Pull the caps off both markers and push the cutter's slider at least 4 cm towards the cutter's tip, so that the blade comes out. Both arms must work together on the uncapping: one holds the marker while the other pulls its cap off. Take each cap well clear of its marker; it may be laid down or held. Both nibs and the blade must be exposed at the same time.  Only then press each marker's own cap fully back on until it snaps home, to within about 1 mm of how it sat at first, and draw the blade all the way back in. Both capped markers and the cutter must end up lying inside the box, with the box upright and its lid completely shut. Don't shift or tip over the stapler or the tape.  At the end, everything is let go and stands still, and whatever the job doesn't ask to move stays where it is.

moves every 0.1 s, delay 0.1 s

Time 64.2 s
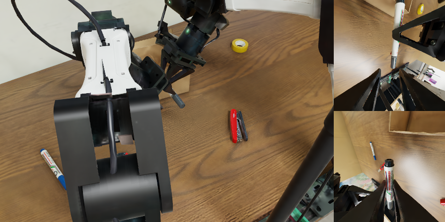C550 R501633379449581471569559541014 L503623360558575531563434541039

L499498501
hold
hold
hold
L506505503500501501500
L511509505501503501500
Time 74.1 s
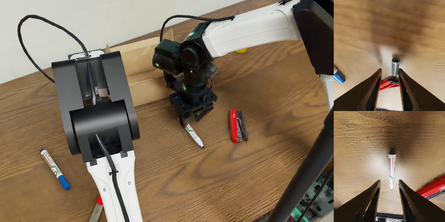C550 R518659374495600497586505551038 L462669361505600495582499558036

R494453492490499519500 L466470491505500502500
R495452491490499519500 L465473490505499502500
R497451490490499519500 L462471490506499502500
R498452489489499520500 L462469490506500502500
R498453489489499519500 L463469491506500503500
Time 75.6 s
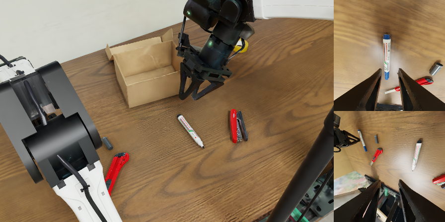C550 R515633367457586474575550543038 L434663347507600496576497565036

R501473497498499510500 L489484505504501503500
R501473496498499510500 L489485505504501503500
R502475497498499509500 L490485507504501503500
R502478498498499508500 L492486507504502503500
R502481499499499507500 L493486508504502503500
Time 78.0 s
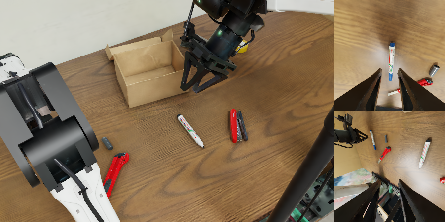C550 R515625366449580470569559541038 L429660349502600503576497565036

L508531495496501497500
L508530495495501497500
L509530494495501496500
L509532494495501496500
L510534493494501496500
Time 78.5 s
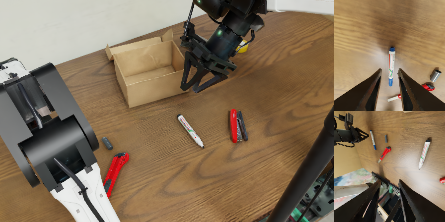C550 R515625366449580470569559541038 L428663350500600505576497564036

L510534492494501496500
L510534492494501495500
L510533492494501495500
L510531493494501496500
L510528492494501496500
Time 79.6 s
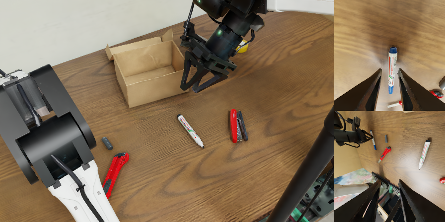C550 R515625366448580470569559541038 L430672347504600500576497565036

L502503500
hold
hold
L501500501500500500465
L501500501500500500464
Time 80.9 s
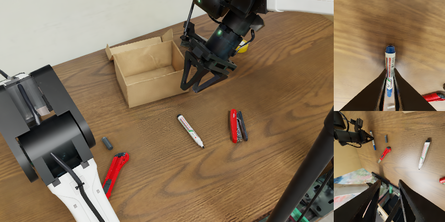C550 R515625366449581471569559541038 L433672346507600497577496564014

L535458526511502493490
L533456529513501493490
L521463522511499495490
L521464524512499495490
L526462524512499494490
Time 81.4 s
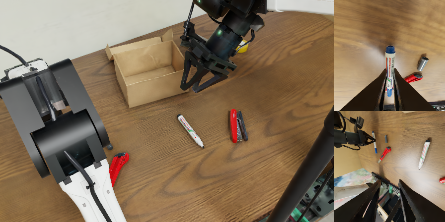C550 R515625366449581471569559541038 L447665352518598502578485561014

L533459527513500493490
L526462525512500495490
L526462524513499494490
L529462524512499493490
L535459526513500492490
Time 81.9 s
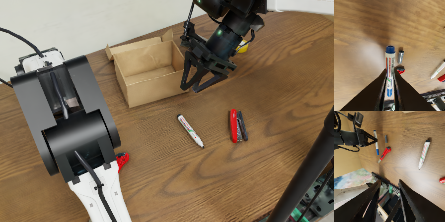C550 R515625366449581471569559541038 L458659358527596508577474558014

L528462522512500494490
L528461523512499493490
L530460523512499492490
L536458526513500491490
L529460522512500493490
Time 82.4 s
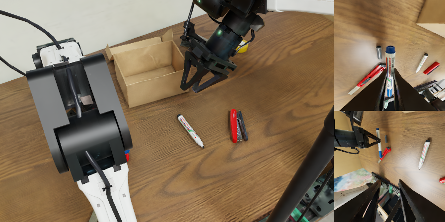C550 R515625366449581471569559541038 L472653364536592514575462554014

L529459522512500492490
L530458523513499491490
L537456525513500490490
L530459521512500492490
L529458522513500492490
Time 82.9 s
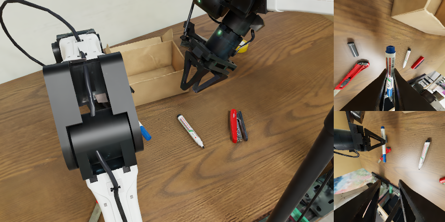C550 R515625366449581471569559541038 L484647369546587518572452551014

L527459522513500492490
L528458522513500492490
L526459520512500493490
L518462515511499494490
L514463514510499495490
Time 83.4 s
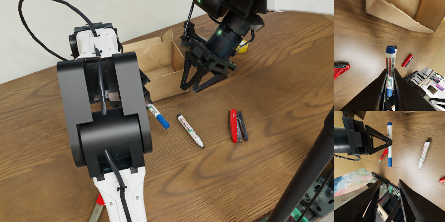C550 R515625366449581471569559541038 L494642374552582523568444547014

L513464513510500495490
L513465513510500496490
L512466512510500496490
L511466511510500496490
L510466511510500497490
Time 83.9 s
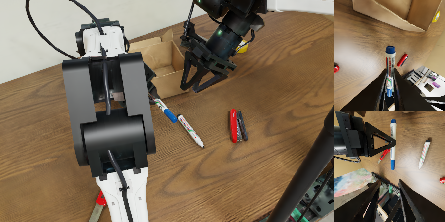C550 R515625366449581471569559541038 L497640376555580525565440546014

L511466511510500497490
L510466510509500497490
L507467509509500497490
L504468508509500498490
L503469508509500498490
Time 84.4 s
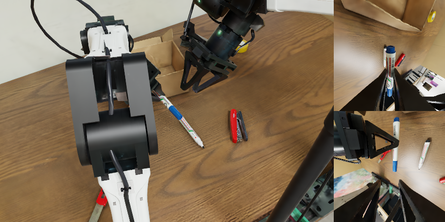C550 R515625366449581471569559541038 L500639377557578526564439546014

L503469508509501498490
L503469508509501499490
L502470508509500499490
L502474505507500499490
L502484503504500499490
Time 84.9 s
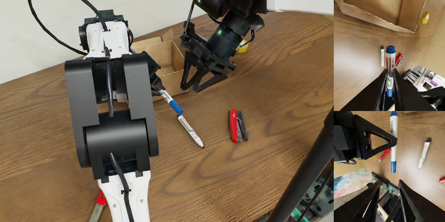C550 R515625366449581471569559541038 L500633379557576531564435541014

L501495501
hold
L500503499
L500503499
L500503499
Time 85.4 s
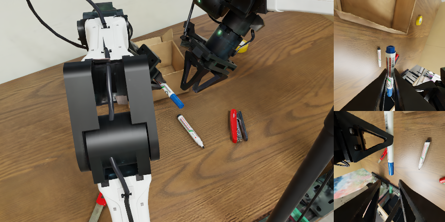C550 R515625367448580471569559541038 L500631379558575532563434540014

L500503499
L500503499
L500503499
L500503499
L500503499
L500502499
L500502499
L500502499
L500502499
L500502499
L500502499
L500502500
R497503502501499500500 L500502500
R495506503502498501500 L500502500
R491512502503497501500 L499502500
R488518500503497501500
R489523497501497499500
R492527494499497497500
R495529490497497495500
R496527490497498495500
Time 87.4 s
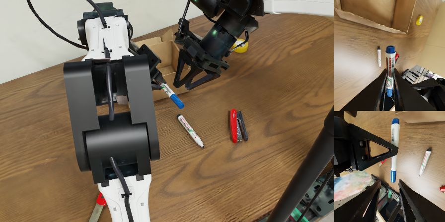C550 R511627369445579474566560545038 L500631379558575532563434541014

R496526490497499496500
R496526490497499496500
R497526489497499495500
R497525490497499495500
R499523491497499495500
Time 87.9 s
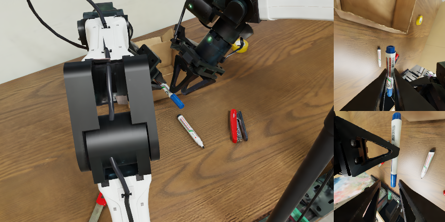C550 R509629368444579474565561545038 L500631379558575532563434541014

R500522492497499495500
R501521492497499495500
R501520492497498496500
R501520492497498496500
R501520492497498496500
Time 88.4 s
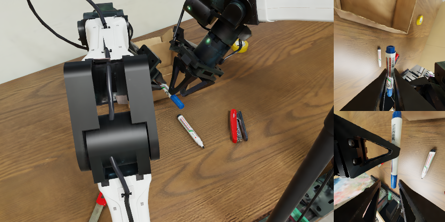C550 R508631367445580474566560545038 L500631379558575532563434541014

R501516493498498497500
R500508496
R500502499
hold
hold
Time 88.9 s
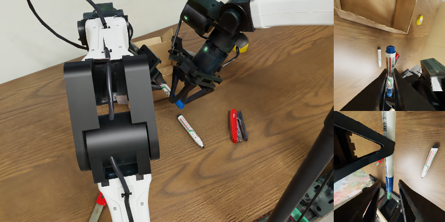C550 R509634366448580472567559544038 L500631379558575532563434541014

R500501500500500500462
R500501500500500500462
R500500500500500500486
R500500500500500500486
R500500500500500500486
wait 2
R501501494498499499490 L495499503501499502490
R502501487495498499490 L489499507503498504490
R503502481493496499490 L484498510504497506490
R504502476491495498490 L479497512505496507490
R505502470489494498490 L474496515506495509490
R505501465487493498490 L469495518508494510490
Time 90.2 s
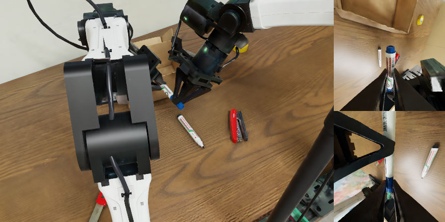C550 R509635365448581471567559544014 L500632379557576531564435541014

R506501461485493498490 L465494520509493512490
R507500457483492498490 L461493522509492513490
R508500455482492498490 L458492523510491513490
R503495467485495500490 L467491517508493510490
R509492479496501503490 L492494505503499504490
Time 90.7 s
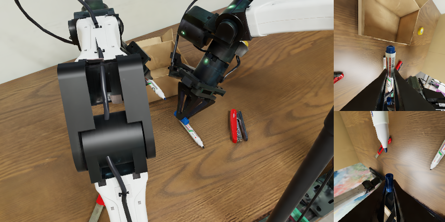C550 R511637355454578458566562542014 L491632384546579540567439542014

R519494477503504502490 L506495499501502499490
R525490477507506503490 L514495495499504496490
R523484483511507504490 L520496492498505494490
R518488489510507503490 L524495492499506492490
R515493492508507501490 L527495492499506491490
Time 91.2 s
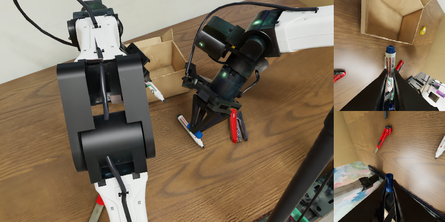C550 R519637345450579465565561545014 L493632382549579537567439543014

R508495500505506500490 L525497491498506492490
R503494506503505500490 L523498490498505492490
R496493513502504501490 L517499493499504494490
R491492518502503502490 L512499494499503495490
R488491521502502502490 L509499495499502497490
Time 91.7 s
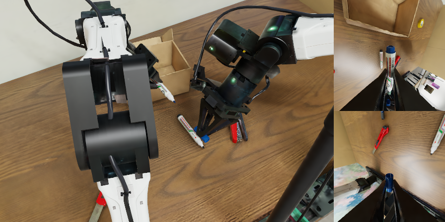C550 R521638345451582469568558545014 L498631380555577533565436541014

R486488524502502503490 L508499496499502497490
R487486522502501504490 L508499496500502497490
R489487518502501503490 L507499497500502497490
R491487515501501503490 L506500497
R492487514501501503490 L504499498
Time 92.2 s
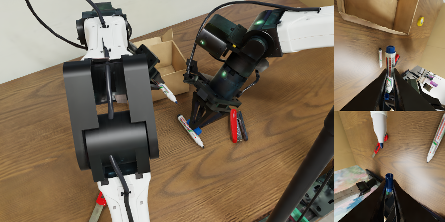C550 R517638351451582471568557546014 L500631379557576532564435541014

R492487514501501503490 L502500498
R492487514500501503490
R493487512500501503490
R494487510500501503490
R495486507500501503490
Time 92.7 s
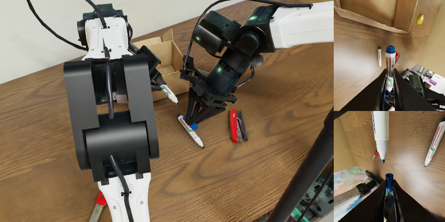C550 R516638354451582471569557546014 L500632379558575531563434541014

R495486506500501504490
R496487506500501503490
R496487506500501503490
R497489505500501503490
R498493502
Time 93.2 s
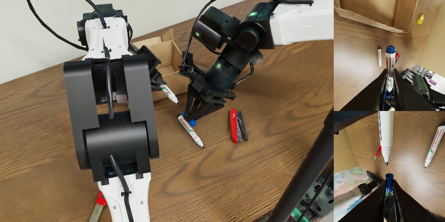C550 R515636355449581472568558545014 L500632379558575531563434541014

R499496500
R499496500
R500497500
hold
hold
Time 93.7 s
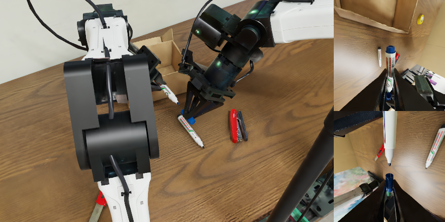C550 R514635355448581472567559545014 L500632379558575531563434541014

hold
R501497502
R501495503
R499495504
R498496504
R497499504
R496500505
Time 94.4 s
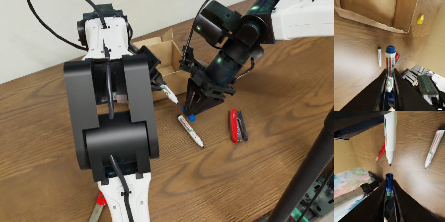C550 R515634357448581472568559544014 L500632379558575531563434541014

R495502507
R495504509
R494507510
R492506512
R491505516
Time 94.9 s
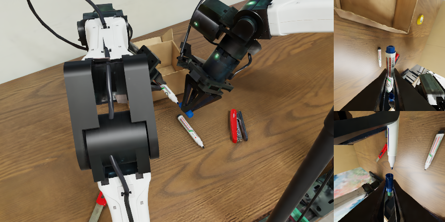C550 R513633358448580470567560544014 L500632379558575532563434541014

R490504520
R489503523503500500490 L502500498
R489503525505501501490 L503499498
R490504526507502501490 L505499498
R491503528508503501490 L507499497
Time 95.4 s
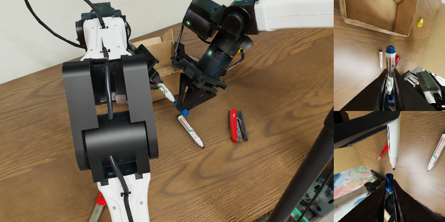C550 R511633359450579465566562542014 L498632380555576534565436541014

R492502534511504501490 L514498493498503495490
R493502539513506501490 L521498489496504492490
R493502545516507501490 L530497484494506489490
R493502550518508501490 L536497480493507487490
R493501552519509501490 L538497479492507486490
R492500557521510501490 L541497477491508485490
R492500560522511501490 L544497475491509484490
R492499563523511501490 L546497474490509483490
R492499564524512501490 L548497473490509482490
R492498567525512501490 L550496471489510482490
R492498570526513501490 L552496470489510481490
R492497573527513501490 L554495469488510480490
R492497573527513501490 L554496469488510480490
R492497573527513501490 L554496469488510480490
R492497573527513501490 L554496469488510480490
R492497572527513501490 L554496469488510480490
R492497572527513501490 L554495469488510480490
R492497572527513501490 L554495469488510480490
R492497572527513501490 L554496469488510480490
R492497572527513501490 L554495469488510480490
R492497572527513501490 L554496469488510480490
R492497572527513501490 L554496469488510480490
R492497572527513501490 L554496469488510480490
R492497572527513501490 L554496469488510480490
R492497572527513501490 L554496469488510480490
R500500500500500500490 L500500500500500500490
hold
R499500504 L504500497
R499501506 L505500497
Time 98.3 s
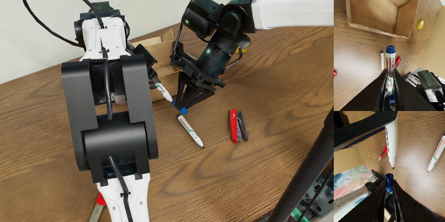C550 R510633360449578464566562541014 L497632381553577535566436540014

R499501506 L505500497
R500501504507503500490 L505500497498502496490
R502502503512504500490 L505500497497503493490
R508502497511504500490 L508499496497503494490
R512503497510504498490 L512497499499503494490
R514506497507504497490 L513498501500502495490
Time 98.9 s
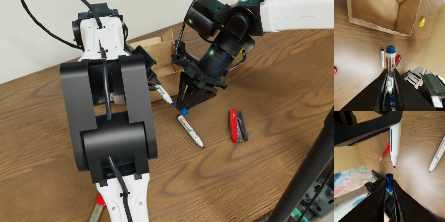C550 R511631358446578469565562544014 L497632379556577532565436541014

R512508495505503497490 L513499501500502496490
R512509493503502497490 L512499500499501497490
R510509493502501497490 L510500499
R506512496501501497490 L506500500
R503514498501500497490 L504500500
